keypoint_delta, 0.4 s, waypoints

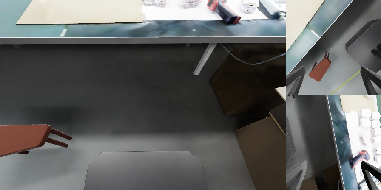R 204 60 276, -35 82 45, 17 -42 89, 99. L -260 92 319, 12 98 12, 71 0 -71, 99. Base. Camera 279, 1 86 50, 100 -1 0

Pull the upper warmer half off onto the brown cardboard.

R500500500500498504499502496 L500500500500500500500500500 B519499500
